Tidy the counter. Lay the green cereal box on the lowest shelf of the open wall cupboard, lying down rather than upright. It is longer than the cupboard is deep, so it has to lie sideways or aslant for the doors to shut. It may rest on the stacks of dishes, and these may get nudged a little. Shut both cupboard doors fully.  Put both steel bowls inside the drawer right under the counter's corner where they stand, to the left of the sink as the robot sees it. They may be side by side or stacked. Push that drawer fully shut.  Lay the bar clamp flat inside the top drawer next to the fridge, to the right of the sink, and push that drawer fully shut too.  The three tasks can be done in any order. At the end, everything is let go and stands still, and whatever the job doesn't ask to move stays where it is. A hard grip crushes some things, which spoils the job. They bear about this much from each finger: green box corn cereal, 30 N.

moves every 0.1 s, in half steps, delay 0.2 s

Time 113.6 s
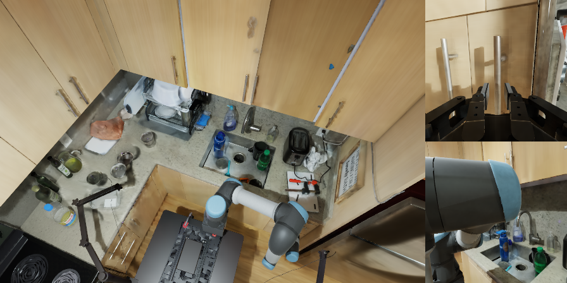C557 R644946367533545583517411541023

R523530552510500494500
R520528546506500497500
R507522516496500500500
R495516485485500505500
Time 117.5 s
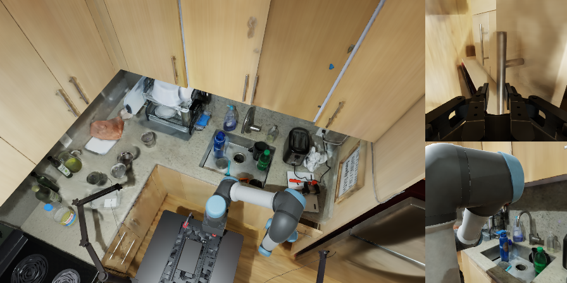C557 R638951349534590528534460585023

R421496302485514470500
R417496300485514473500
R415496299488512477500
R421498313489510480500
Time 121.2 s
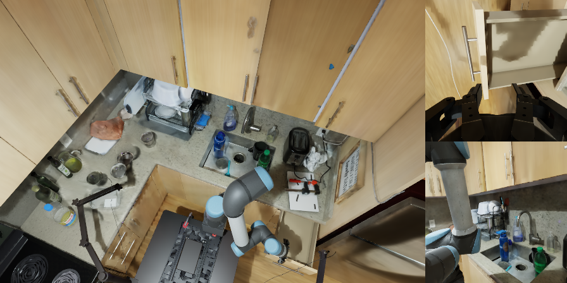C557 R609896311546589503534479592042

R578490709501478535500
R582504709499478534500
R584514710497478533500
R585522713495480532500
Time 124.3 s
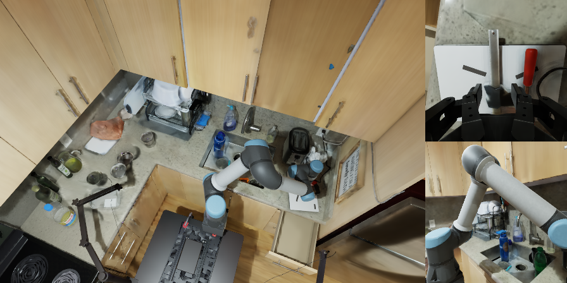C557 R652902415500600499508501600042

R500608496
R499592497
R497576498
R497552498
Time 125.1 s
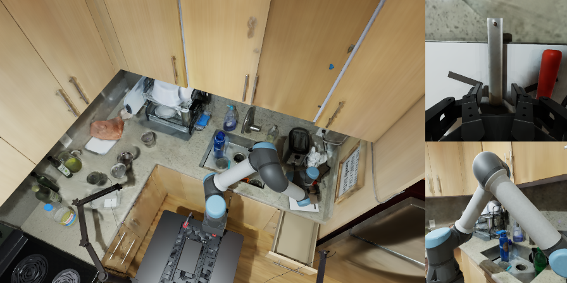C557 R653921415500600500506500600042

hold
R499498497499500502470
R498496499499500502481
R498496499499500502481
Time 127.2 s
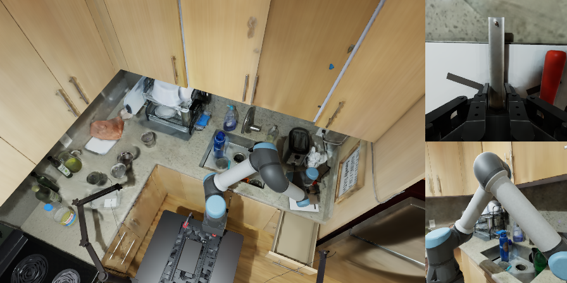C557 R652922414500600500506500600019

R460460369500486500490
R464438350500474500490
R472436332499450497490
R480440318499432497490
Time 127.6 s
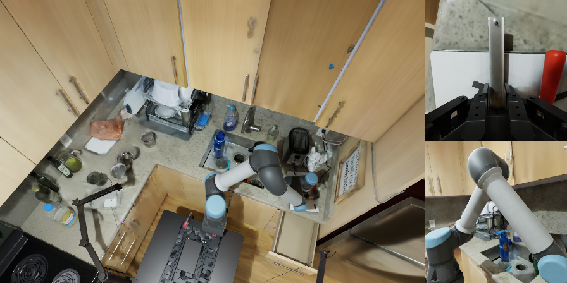C557 R648921403499600500504500600019

R486454312499416497490
R490466309499406497490
R492474310501400498490
R493480311501398498490
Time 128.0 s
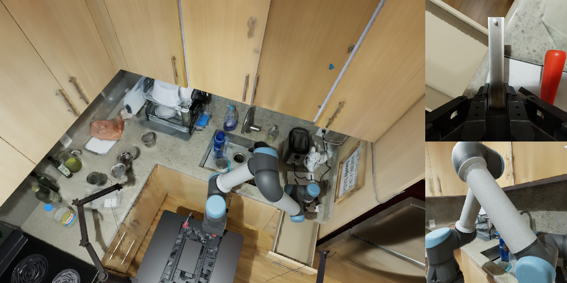C557 R645915382499600500479500598019

R493482311501398498490
R495484312499398497490
R494486314499398497490
R495486317499400497490
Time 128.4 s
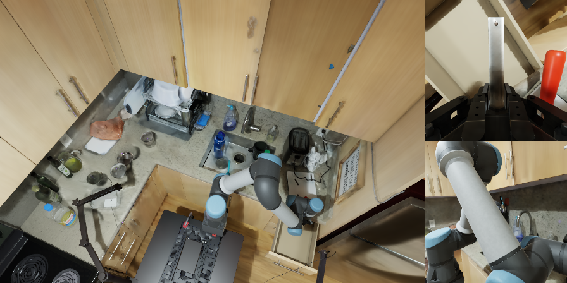C557 R644914360499600501441499581019

R497508346499416497490
R500528373498430499490
R501548415498454499490
R503560446498472499490
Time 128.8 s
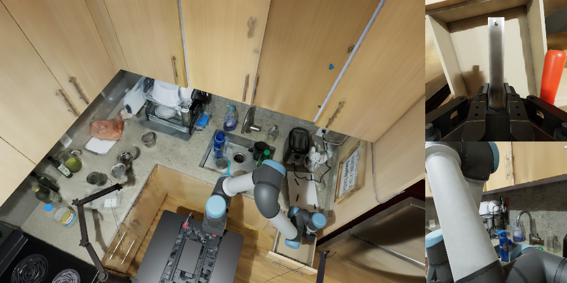C557 R643914339499600501414499551019

R504546470498486499490
R506530482498492499490
R506514490
R506504494
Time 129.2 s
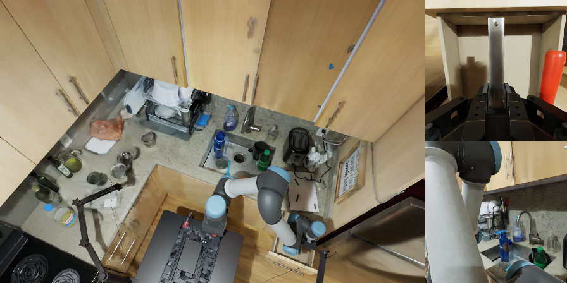C557 R642921331499600500407499537019

R507498495
R507494495
R506494497
R506494497
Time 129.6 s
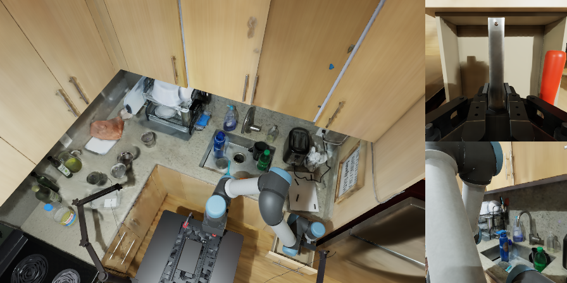C557 R642922331499600500407499536019

R503496499
hold
hold
hold
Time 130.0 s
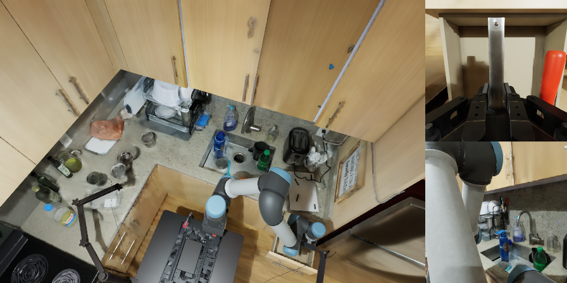C557 R643922330500600500407500536019

hold
R499522502
R499546502
R499588502
R497624501
R497652501
R497668501
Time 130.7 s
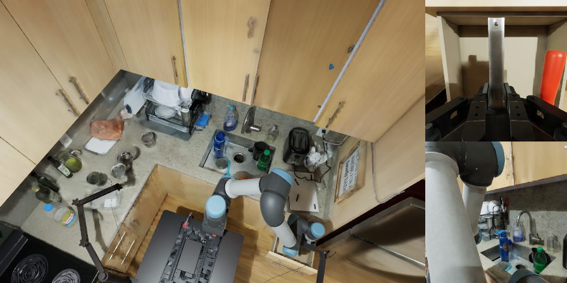C557 R643926330500600499407500536019

R497664501
R497654501
R497626501
R497602501
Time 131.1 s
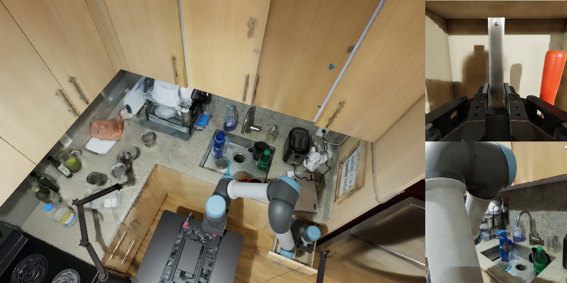C557 R643944330500600500407500536019

R497570501
R497544501
R497526501502500501515
R497516501502500501515
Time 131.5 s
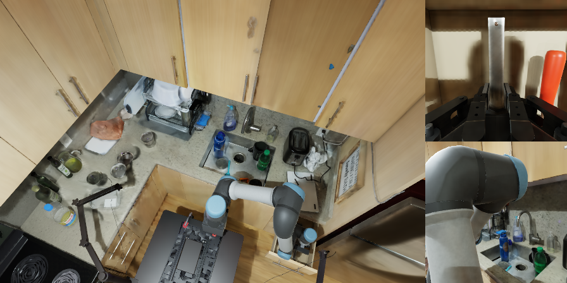C557 R643957330500600500407500536019

R497510501502500501515
R497508501500500500515
R497506501500502500511
R497504501
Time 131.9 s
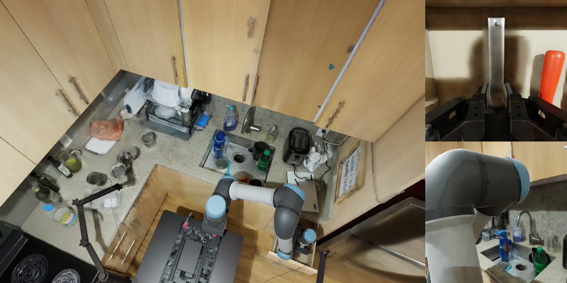C557 R643958330500600500407500536029

R497504501
hold
hold
hold
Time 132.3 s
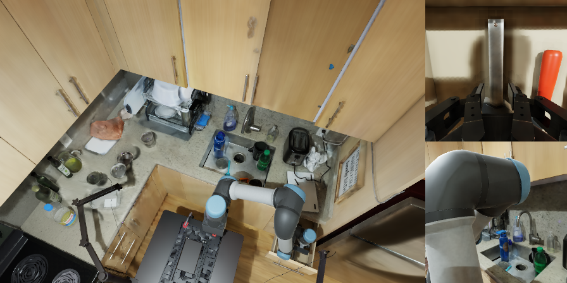C557 R643959330500600500407500537034

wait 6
R501474498
R501448498
R490402485
R479362472
R455340446499498497500
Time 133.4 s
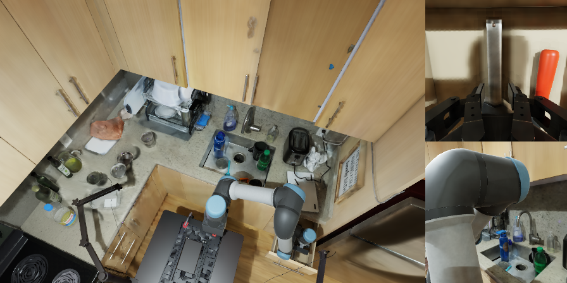C557 R642957330500600500407500537034

R436328424499500495500
R408358391497500485466
R387390368496500475466
R370432349497500466466
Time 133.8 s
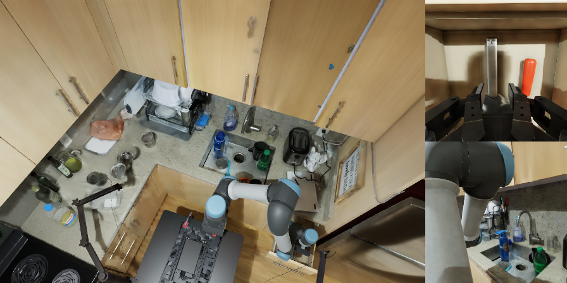C557 R638940325500600500407501537034

R361462337493500459490
R364488336493500457478
R369506339493502457493
R405540369493502464500
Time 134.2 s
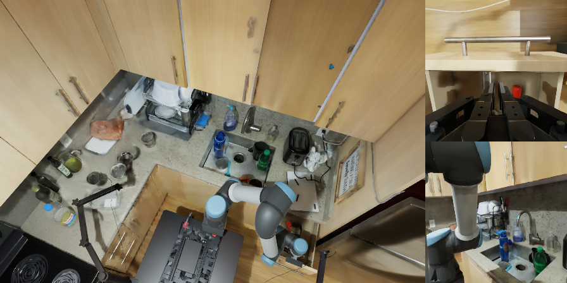C557 R623930307512599499408512537004

R438574399495502472500
R479602437497500482500
R508620466497500489499
R522606490499500495499
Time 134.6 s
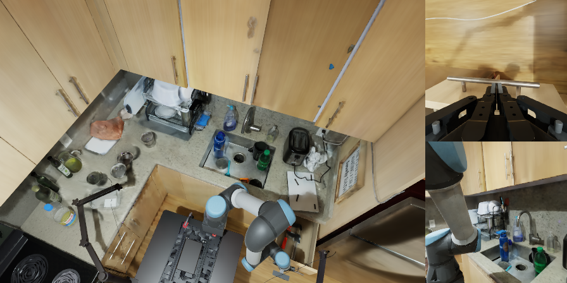C557 R611934291528596496411527537001

R528584504
R525554517
R522532522
R520516525
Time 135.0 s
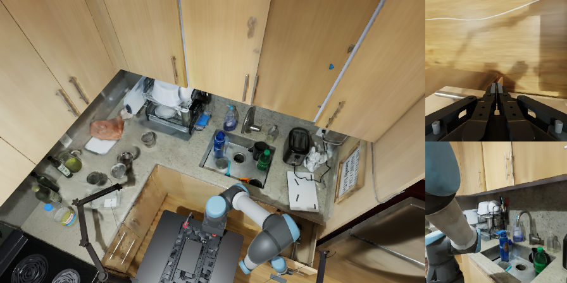C557 R612947288531595495412530537001

R517508526501498498499
R518504536504498498499
R522504545
R528504567510500494499
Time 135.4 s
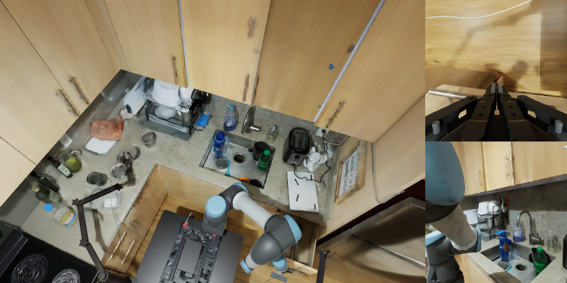C557 R614950291531595495412530537001

R536504586515500495499
R545504614521500496499
R554504638525498496499
R562504661531496499499
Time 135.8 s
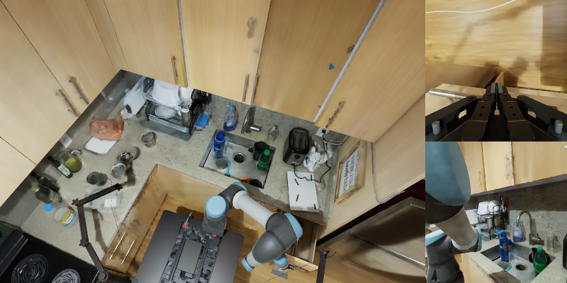C557 R617950297532595498413530538001

R569504676531496502499
R572504687535494504499
R575504694536494505499
R578504697542492503499
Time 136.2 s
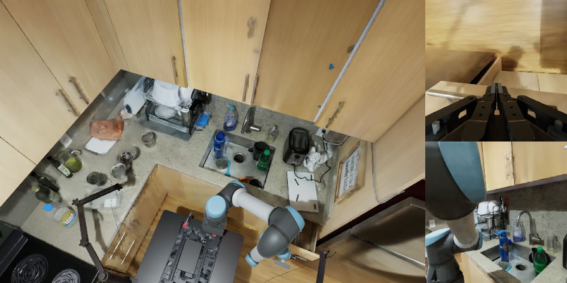C557 R624951315533594509412526541001

R578504700546492504499
R580504701555490501499
R581504704561488498499
R573504685561490498499
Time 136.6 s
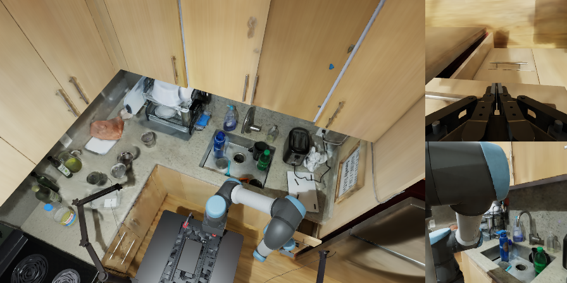C557 R633951338530592525411518542001

R566504670558490496499
R550504633550492494499
R540504602539496492499
R526502566526498494499
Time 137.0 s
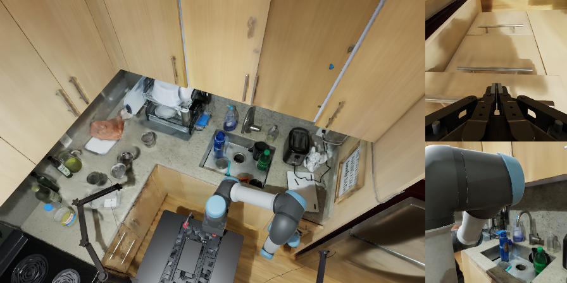C557 R641952360530583548409509541001

R516502540516498496499
R510500522510498499499
R506500513
R505500507
